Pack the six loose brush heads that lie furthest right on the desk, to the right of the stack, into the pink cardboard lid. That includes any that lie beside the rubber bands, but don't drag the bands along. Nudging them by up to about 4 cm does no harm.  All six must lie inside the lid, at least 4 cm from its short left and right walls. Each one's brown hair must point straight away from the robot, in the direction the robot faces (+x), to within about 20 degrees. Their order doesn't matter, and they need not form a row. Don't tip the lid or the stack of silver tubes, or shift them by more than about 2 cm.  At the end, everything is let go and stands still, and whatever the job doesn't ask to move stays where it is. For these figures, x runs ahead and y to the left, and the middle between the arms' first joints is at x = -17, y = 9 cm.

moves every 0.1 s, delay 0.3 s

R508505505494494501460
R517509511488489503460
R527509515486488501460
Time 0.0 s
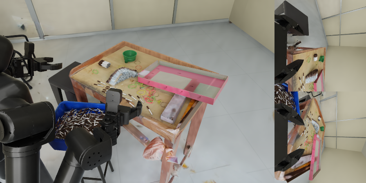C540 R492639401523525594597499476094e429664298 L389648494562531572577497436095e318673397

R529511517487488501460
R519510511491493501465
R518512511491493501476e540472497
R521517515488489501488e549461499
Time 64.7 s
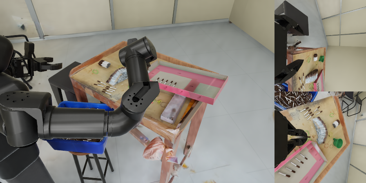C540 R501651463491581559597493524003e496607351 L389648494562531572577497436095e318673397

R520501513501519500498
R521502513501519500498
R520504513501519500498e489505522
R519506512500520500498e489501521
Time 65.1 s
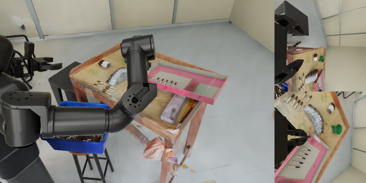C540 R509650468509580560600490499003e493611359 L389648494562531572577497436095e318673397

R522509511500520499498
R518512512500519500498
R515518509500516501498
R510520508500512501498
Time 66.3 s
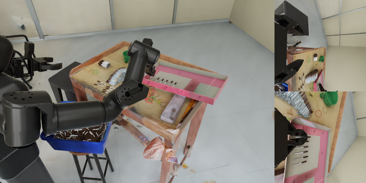C540 R525660478540578548586488450003e483616375 L389648494562531572577497436095e318673397

R502507498
R502508499
R502508499
R501507498
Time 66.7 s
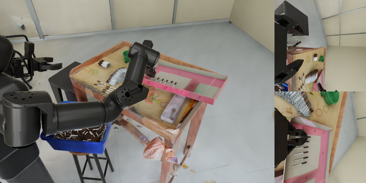C540 R526663478540578548586488450003e483617375 L389648494562531572577497436095e318673397

R501505498500501500516
R501503498500501500516
R501502499500500500512e503497498
R501501499500500500505e503496498
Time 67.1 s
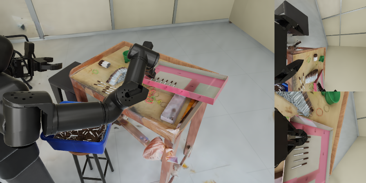C540 R526664478540578548585488449004e483618374 L389648494562531572577497436095e318673397

R502501498
hold
hold
hold
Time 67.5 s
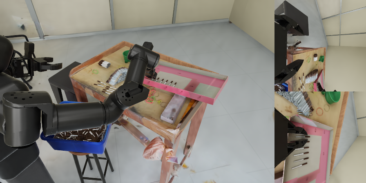C540 R526665477540578548585488449017e484618374 L389648494562531572577497436095e318673397

hold
hold
hold
hold
R500490500
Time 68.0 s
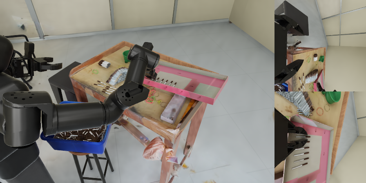C540 R526665477540578548585488449018e484617374 L389648494562531572577497436095e318673397

R500480499
R498466496
R495458492
R490454485501500500540
R486456478501500500540
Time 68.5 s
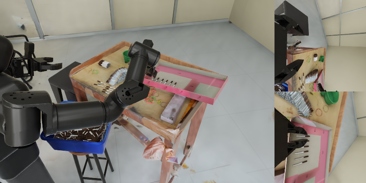C540 R526660476540578547585487449018e484616374 L389648494562531572577497436095e318673397

R487470479501499500540
R489481481501499501540e511497482
R492491486500500501538e512494482
R499496491499500498526
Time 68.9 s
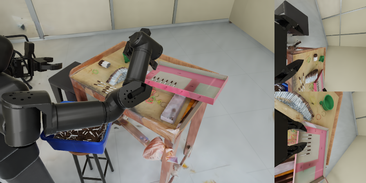C540 R521643469540578547585487449051e486613372 L389648494562531572577497436095e318673397

R496499496500499499513
R497498496
R497498496e508490489
R497497496e509487487
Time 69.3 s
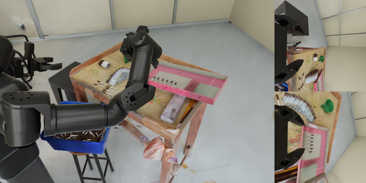C540 R518638464540578548585488449093e490612366 L389648494562531572577497436095e318673397

R501498495
hold
hold
hold
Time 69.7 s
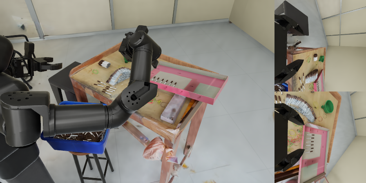C540 R517637463540578548585488449095e492610362 L389648494562531572577497436095e318673397

hold
hold
hold
hold
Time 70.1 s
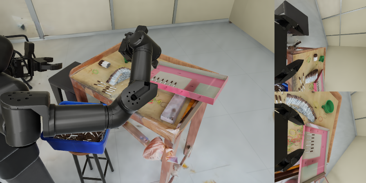C540 R517637462540578548585488449095e492610362 L389648494562531572577497436095e318673397

hold
hold
hold
hold
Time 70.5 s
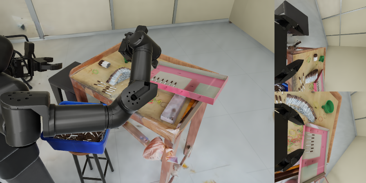C540 R517637462540578548585488449095e492610362 L389648494562531572577497436095e318673397

hold
hold
hold
hold
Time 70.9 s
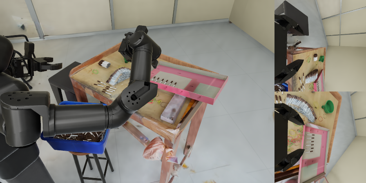C540 R517637462540578548585488449095e492610362 L389648494562531572577497436095e318673397

done
